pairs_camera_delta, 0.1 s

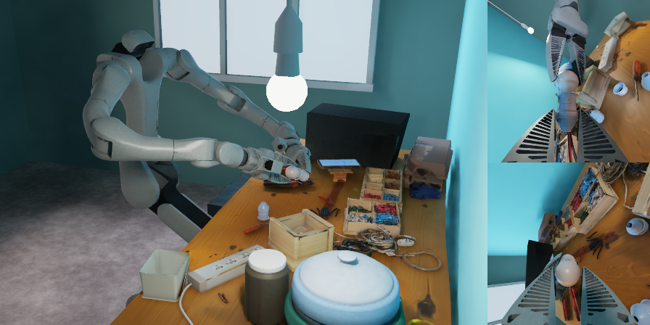R 160 33 1781, 69 19 70, -25 97 -2, 49. L 213 45 1839, 9 46 -88, -55 77 34, 40. Camera 828, 0 -94 -34

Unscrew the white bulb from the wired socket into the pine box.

R: position x=+6 y=+1 z=+7 rotation rx=+0.1 ry=-0.1 rz=-0.1 grip=-1 | L: position x=+0 y=+0 z=+0 rotation rx=-0.1 ry=+0.0 rz=+0.0 grip=-11
